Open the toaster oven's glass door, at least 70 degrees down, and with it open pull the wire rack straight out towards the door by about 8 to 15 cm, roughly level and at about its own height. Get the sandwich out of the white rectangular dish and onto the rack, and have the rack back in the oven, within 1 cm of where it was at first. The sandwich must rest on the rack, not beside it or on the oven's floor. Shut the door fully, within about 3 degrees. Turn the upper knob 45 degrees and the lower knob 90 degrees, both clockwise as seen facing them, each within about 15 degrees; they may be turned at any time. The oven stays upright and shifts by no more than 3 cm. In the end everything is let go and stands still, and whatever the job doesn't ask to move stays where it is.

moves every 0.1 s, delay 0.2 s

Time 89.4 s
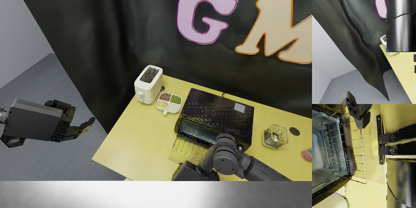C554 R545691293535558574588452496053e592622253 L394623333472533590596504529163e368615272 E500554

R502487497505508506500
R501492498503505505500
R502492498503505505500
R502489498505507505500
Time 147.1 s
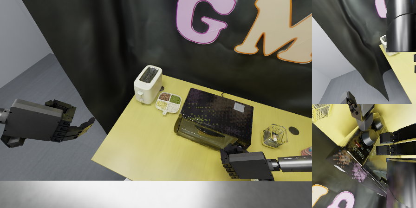C554 R594679311530541586593505465043e650600231 L394623333472533590596504529163e368615272 E500554

hold
hold
hold
hold
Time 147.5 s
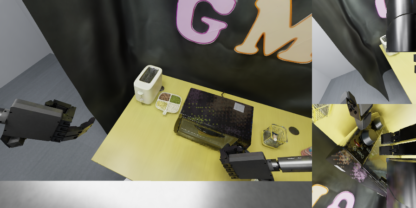C554 R594679311530540586593506465048e650600231 L394623333472533590596504529163e368615272 E500554

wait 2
R498501496499500499500
R495502490499500498500
R493503487499500497500
R494503488499500497500
R496507493496499492500
R498513497493499486500
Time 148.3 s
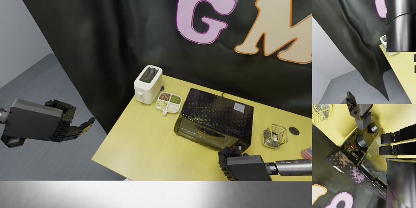C554 R592680307532541586593502464048e650599230 L394623333472533590596504529163e368615272 E500554

R498507501497499491500
R497506502497499492500
R499512500494500487500
R497507502497499491500
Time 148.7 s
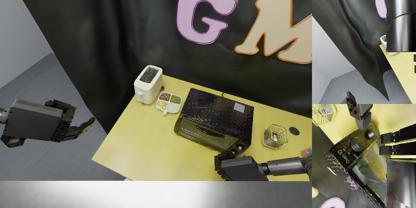C554 R592684305538542582592485465048e648602234 L394623333472533590596504529163e368615272 E500554

R497507501497499491500
R499512499494500487500
R496507501496499492500
R497507502497499491500
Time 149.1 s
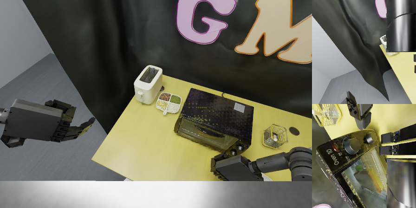C554 R592688304545541579588467467048e642607241 L394623333472533590596504529163e368615272 E500554

R500511499495500487500
R497507500496500492500
R497507501496500492500
R499510500495500489500
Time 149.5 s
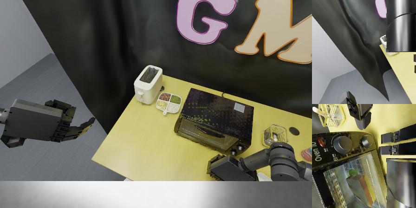C554 R591692304551539577582452470048e634612249 L394623333472533590596504529163e368615272 E500554

R497509501496499491500
R498508502497499492500
R500507502496500491500
R500507502496500492500
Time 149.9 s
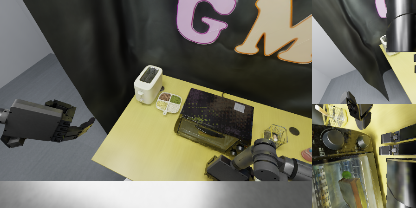C554 R591695304556537574575439474048e627614255 L394623333472533590596504529163e368615272 E500554

R499504502498500495500
R500501504
R501500505
R503500505
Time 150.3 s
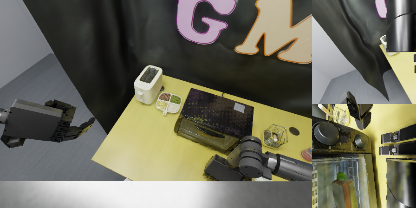C554 R591697305560534573569431476048e621615260 L394623333472533590596504529163e368615272 E500554

R502501505
R502501505
R502500503
R502500503
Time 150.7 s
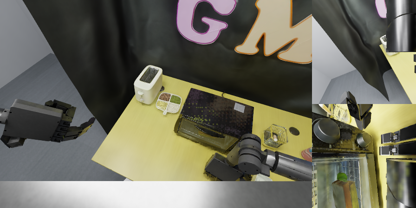C554 R593698307560534573568431477048e620615262 L394623333472533590596504529163e368615272 E500554

R501500503
R501500503
R501501503
R501501502
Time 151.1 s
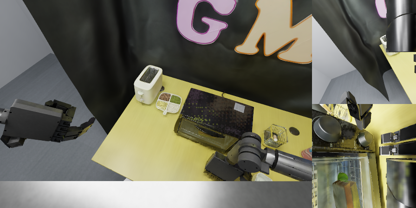C554 R593698308560534573568431476048e620615262 L394623333472533590596504529163e368615272 E500554

R501500502500500500491
R501500502500500500491
R501500502
R501500502
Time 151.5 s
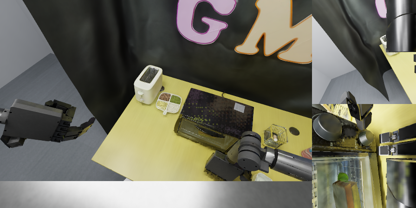C554 R593698309560534573568431476042e620614263 L394623333472533590596504529163e368615272 E500554

R501500502
R501500502
R501500503
R501501503
